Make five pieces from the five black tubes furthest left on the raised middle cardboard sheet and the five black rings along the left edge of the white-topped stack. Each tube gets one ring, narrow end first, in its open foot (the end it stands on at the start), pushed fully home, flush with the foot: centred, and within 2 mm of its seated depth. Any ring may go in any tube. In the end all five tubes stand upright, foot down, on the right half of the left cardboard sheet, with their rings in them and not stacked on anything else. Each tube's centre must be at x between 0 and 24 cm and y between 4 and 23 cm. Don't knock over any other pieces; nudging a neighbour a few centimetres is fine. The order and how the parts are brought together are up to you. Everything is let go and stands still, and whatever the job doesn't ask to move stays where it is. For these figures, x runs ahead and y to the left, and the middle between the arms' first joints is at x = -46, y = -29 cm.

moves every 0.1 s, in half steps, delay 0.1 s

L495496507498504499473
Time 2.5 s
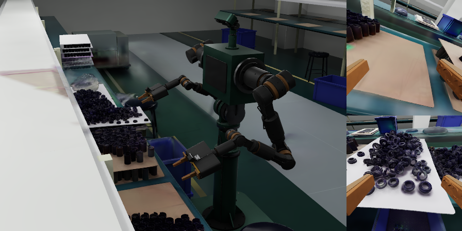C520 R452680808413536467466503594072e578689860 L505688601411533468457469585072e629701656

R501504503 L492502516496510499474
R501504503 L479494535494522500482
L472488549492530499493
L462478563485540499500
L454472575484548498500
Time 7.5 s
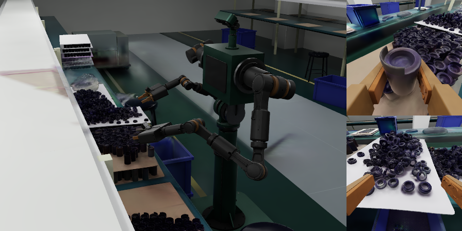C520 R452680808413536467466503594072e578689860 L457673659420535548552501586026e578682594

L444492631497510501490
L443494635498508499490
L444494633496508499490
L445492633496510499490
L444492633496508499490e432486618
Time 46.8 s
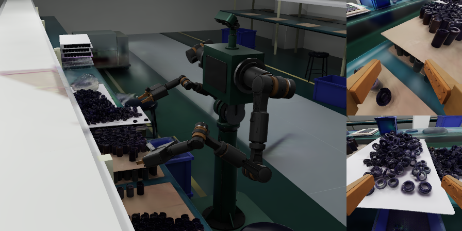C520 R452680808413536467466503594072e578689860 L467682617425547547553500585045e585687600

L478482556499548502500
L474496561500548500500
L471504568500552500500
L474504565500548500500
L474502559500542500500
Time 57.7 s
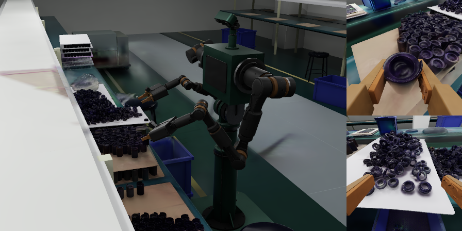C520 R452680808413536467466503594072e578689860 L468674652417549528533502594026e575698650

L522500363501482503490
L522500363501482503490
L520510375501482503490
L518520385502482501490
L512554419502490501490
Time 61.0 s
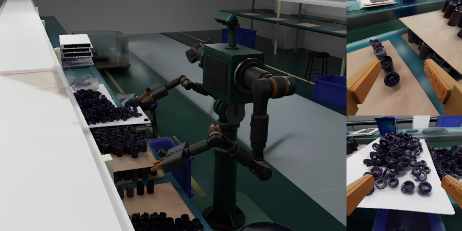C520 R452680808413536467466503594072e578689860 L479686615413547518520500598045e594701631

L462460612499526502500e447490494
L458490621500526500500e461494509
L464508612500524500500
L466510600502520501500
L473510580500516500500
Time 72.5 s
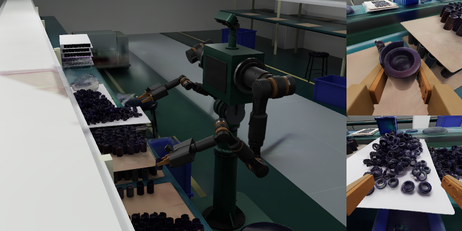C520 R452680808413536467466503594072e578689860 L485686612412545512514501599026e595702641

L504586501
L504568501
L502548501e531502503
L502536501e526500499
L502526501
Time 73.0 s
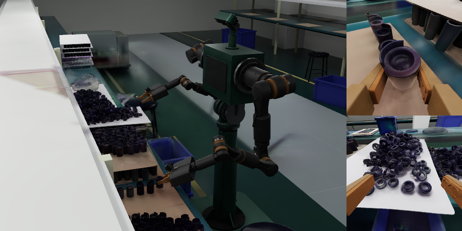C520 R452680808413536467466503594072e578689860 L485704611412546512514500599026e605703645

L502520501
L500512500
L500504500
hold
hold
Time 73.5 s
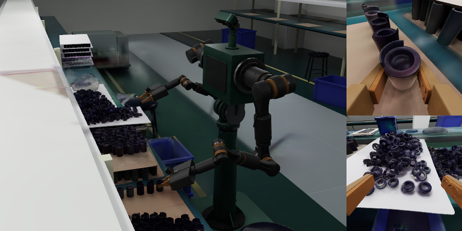C520 R452680808413536467466503594072e578689860 L485708611412546512514500599026e607703645

L500500500500498500521
L501500498500498500521
L500500500500500500516
L500500500500500500505
hold
hold
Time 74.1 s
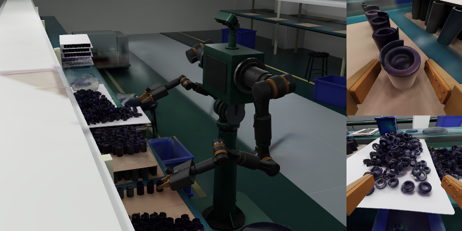C520 R452680808413536467466503594072e578689860 L485708611412546512514500599045e607703645

hold
L506488500
L513478498
L527452495
L539434493
L537434492
L534440493
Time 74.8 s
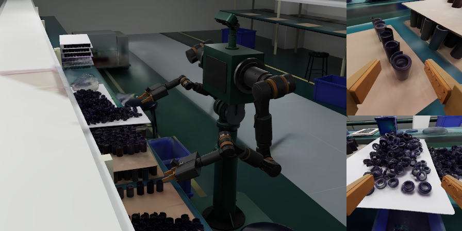C520 R452680808413536467466503594072e578689860 L492698611412547512514500599045e608703643

L523458496
L514474497
L506490500
hold
hold
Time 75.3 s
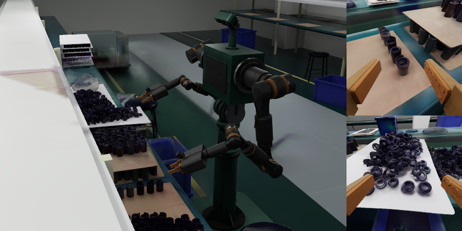C520 R452680808413536467466503594072e578689860 L497690610412546512514500599045e609703640

hold
hold
hold
hold
hold
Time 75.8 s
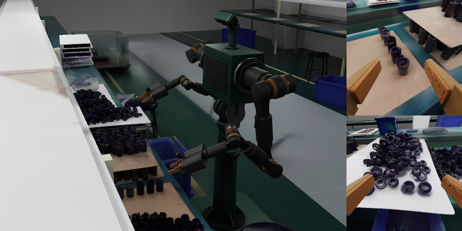C520 R452680808413536467466503594072e578689860 L497690610412546512514500599045e609703640

hold
hold
hold
hold
hold
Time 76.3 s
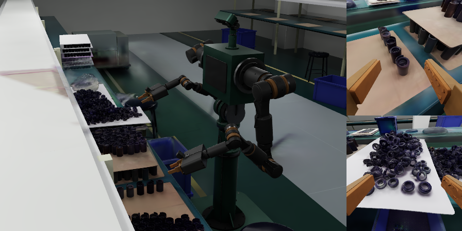C520 R452680808413536467466503594072e578689860 L497690610412546512514500599045e609703640

hold
hold
hold
hold
hold
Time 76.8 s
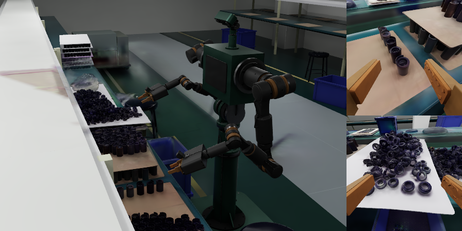C520 R452680808413536467466503594072e578689860 L497690610412546512514500599045e609703640

done
